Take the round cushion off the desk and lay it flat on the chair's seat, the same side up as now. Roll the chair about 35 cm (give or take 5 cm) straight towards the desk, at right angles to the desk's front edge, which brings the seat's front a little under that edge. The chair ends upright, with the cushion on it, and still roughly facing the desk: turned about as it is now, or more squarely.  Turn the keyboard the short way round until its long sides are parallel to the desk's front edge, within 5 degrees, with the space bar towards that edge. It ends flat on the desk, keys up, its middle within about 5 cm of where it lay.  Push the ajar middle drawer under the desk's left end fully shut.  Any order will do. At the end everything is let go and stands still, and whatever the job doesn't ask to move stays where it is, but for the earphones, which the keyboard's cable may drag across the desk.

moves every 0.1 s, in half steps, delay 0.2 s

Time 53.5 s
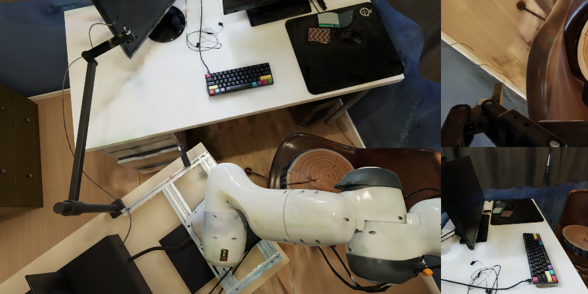C576 R691729235502600497415503552087e573634246

R499494504
hold
R496500499
R496500499
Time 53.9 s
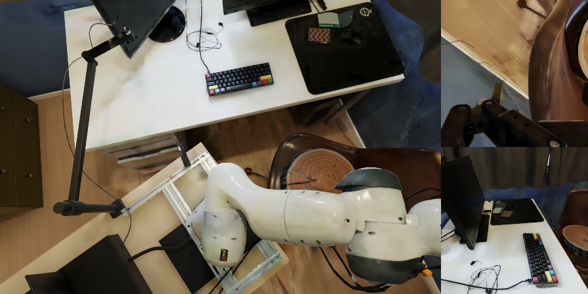C576 R692728235502600498415503552087e573634246

R496500499
R496500499
R496500499
R496500499
R496500499
R496500499
R496500499
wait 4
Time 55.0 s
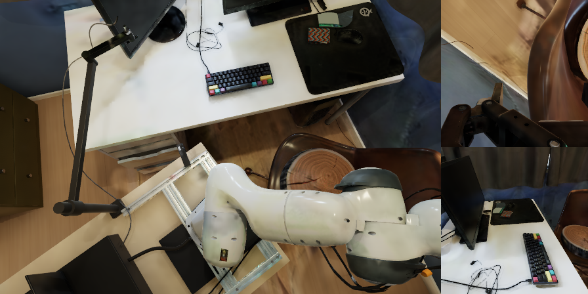C576 R691728235502600498415503552087e573634246

R498520502498500500482
R499546504500500500482
R501544504500500500485
R508554503498500498495
R514556504
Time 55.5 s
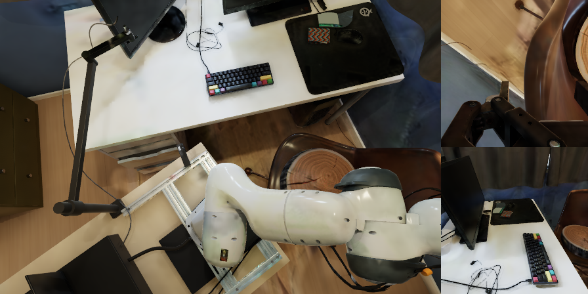C576 R690730236500600498414502552072e573635247

R516558504
R516546502
R516542500
R518536499
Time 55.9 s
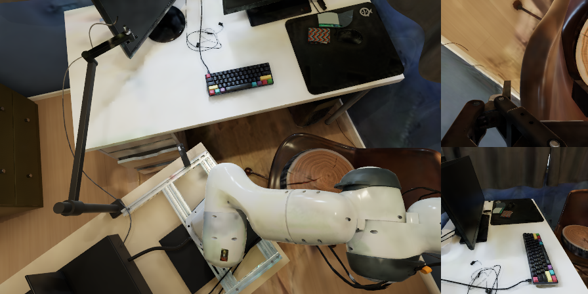C576 R689737237500600498414501551070e574636247

R518534499
R518532501
R518532501
R518532501
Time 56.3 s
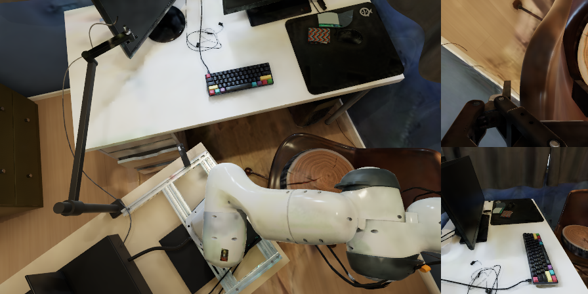C576 R689741237500600498414501551070e575638247

R518534501
R518528501
R518522501
R518518501
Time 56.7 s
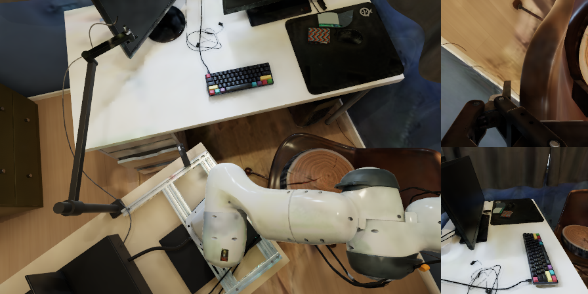C576 R689743237500600497414501551070e575639247

R518514499
R516512498
R512508498
R510504499
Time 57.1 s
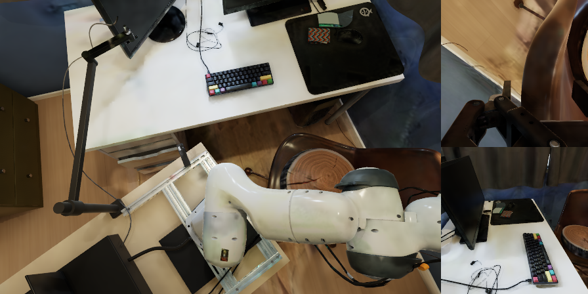C576 R690745237501600497414502552070e576640247

R508500499
R504498501
hold
hold
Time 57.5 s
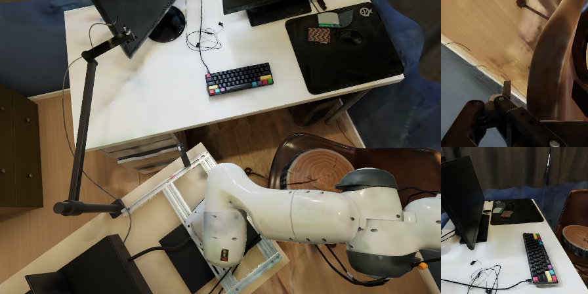C576 R691746237502600497415503552070e576641247

hold
hold
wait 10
R498500500500498500460
R498500500500498500460
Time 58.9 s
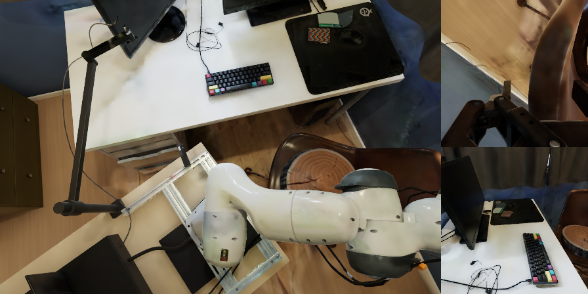C576 R692746237502600497415503552070e576642247

R498500500502498500460
R498500500502498500460
R505500495500498498460
R507502495500498498460
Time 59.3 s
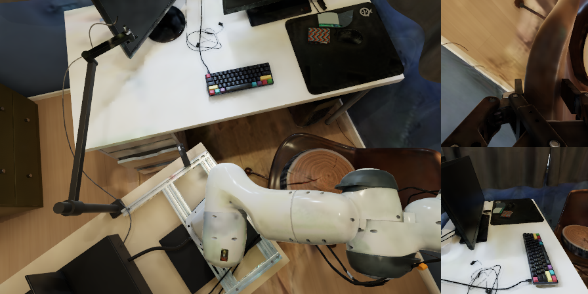C576 R691746238501600497414502552045e576641247

R507502495500498498460
R505502495500498498460
R505502495500498498460
R507502495
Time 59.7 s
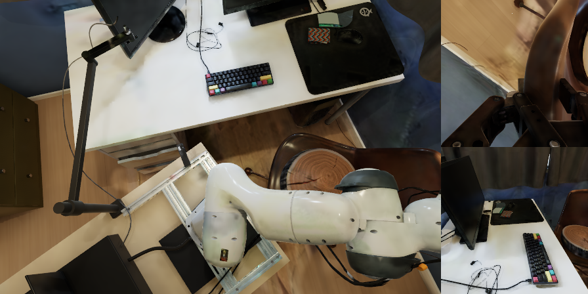C576 R691746238501600497414502552040e576641247

R505502495
R505502495
R505502495
R505502495
R505502495
R503502494498500498490
R501502494498504498490
R491502495498510498490
R482502495498516498490
R468502495498526498490
R454502497498538498490
R437504499498548498490
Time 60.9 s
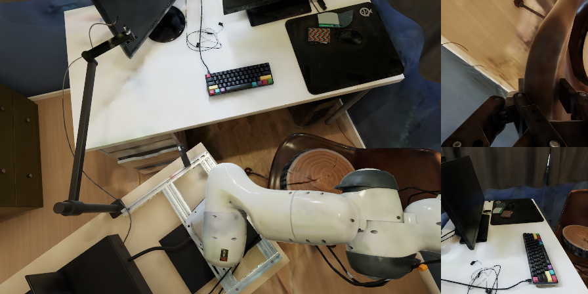C576 R690745238501600498415502553040e576640247

R424504505500556498490
R413504514500558498490
R404504522502560498490
R397504530502560498490
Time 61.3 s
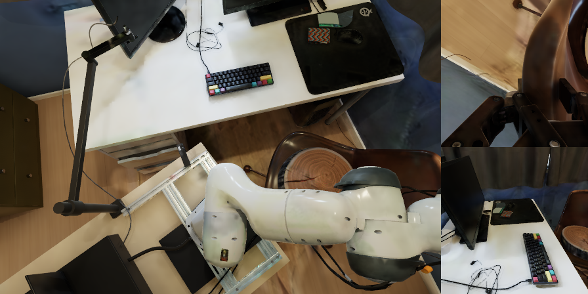C576 R684745236501600496423503564041e573634247

R392506537504558499490
R389506543505556497490
R388506546505556495490
R388506550505556495490
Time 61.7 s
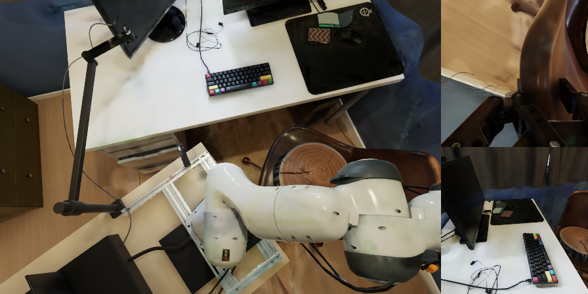C576 R673745236499600494436504577042e568624249

R388506550505556495490
R387506552505556495490
R388504550503556494490
R415504540503546494490
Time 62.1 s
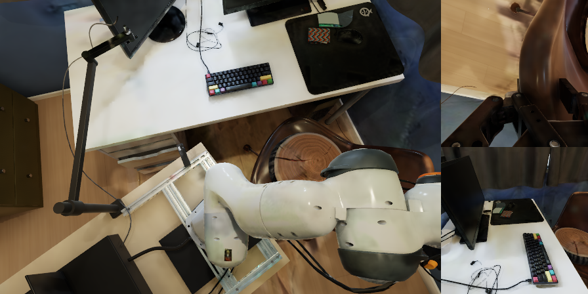C576 R659745240498600495449503586042e561615252

R417504541503546494490
R418504539503546494490
R435504529503540494490
R427504532503540494490
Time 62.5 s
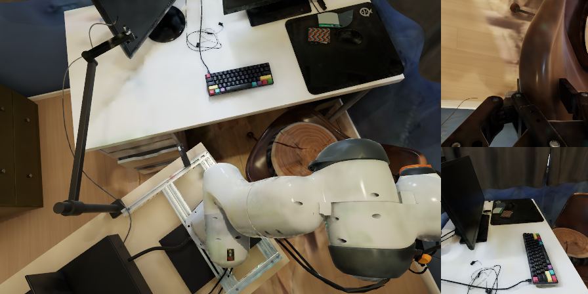C576 R646745245497600495463503593042e554608254

R420504535501542494490
R431504530501538494490
R424504537501540494490
R426504540501540494490
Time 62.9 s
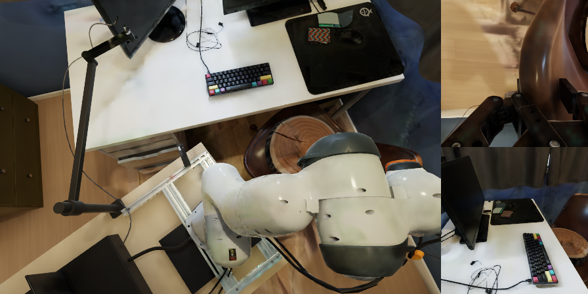C576 R637745249497600496473503596042e548604256

R432504537501538494490
R439504534501536496490
R449504529501534496490
R458504522501530496490
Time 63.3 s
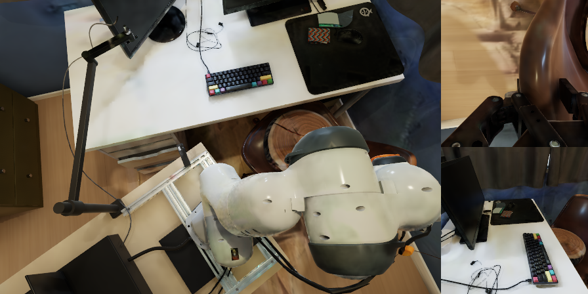C576 R627745254497600496483504598042e543600257

R465504517501528494490
R472502512501526494490
R476502511501524496490
R478502511501524496490
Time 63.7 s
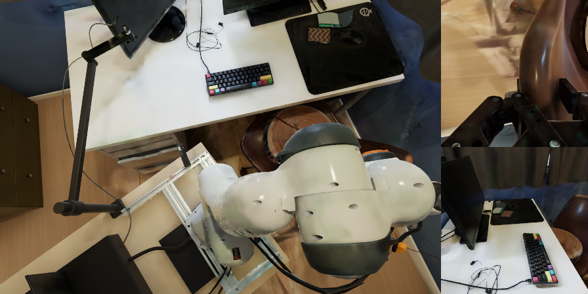C576 R621745257497600496489503599042e539598257

R478502511501524496490
R478502513501524496490
R482502512501524496490
R487502508499522496490
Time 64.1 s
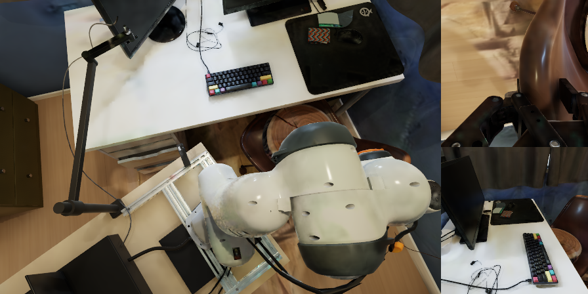C576 R619745258497600497491503600042e538597257

R491502507499520496490
R495502505499520496490
R497502504499518496490
R500502502499518496490
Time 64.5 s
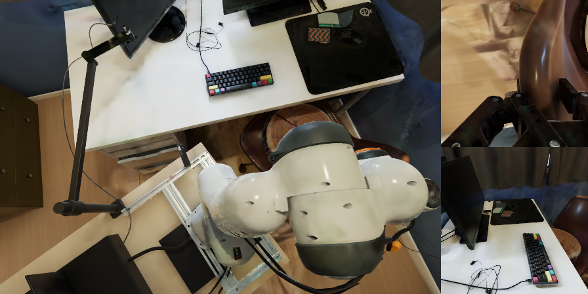C576 R617745259497600497493503600042e537597258

R500502502499518496490
R492502513499524496490
R484502524499528496490
R470502542499536496490
R457502560501540496490
